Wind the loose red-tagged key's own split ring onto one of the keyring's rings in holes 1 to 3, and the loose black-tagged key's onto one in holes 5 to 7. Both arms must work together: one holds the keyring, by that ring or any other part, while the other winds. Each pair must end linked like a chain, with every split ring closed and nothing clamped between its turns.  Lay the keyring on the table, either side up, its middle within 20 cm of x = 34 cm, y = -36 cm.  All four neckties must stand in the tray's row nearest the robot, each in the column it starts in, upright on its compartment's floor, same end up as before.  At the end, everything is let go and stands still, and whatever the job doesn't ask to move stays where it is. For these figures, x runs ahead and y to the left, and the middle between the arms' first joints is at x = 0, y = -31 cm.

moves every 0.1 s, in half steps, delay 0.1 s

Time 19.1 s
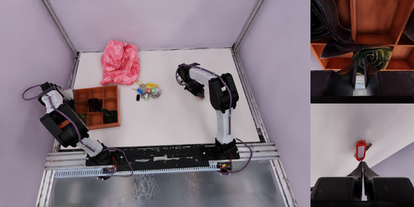C562 R569730383547588504567462564003 L384722346497599515598500517016

R515522468486500490498
R514520471487500491498
R513518473489500491498
R511516474489500491498
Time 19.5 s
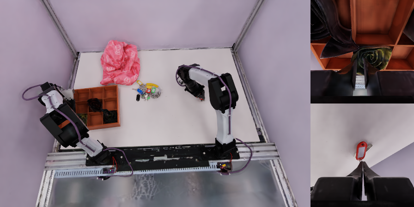C562 R570731382547588503566462564003 L384722346497599515598500517016

R511516476489500493498
R511516476489500493498
R509516476489500493498
R508514479491500492498
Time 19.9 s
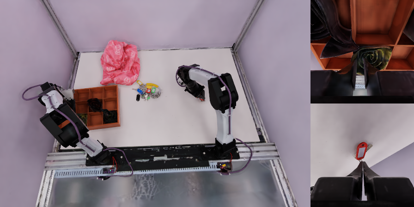C562 R570732381549587501566462565003 L384722346497599515598500517016

R506508486494500495498
R503500491
R501496498
R500494500
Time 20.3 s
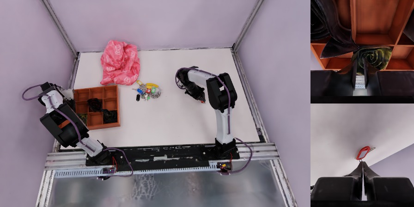C562 R571733379550586499565463566003 L384722346497599515598500517016

R500494500
R501496502
R499496502
R499496502
R499496502
R499496502
R499496502
R499496502
R499496502
R499496502
R499496502
R499496502
R499496502
R499496502502500499514 L500470500500500500513
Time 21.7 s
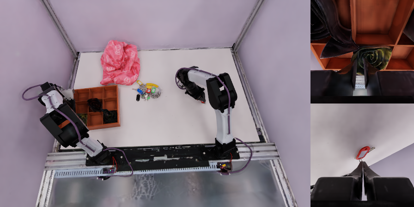C562 R571733378551586499565463566003 L384722346497599515598500517016

R499496502502500499513 L500440500500500500513
R499498502502500499511 L500430500500500500510
R499498502 L480430525502496506500
R499498504 L468444539499494509500
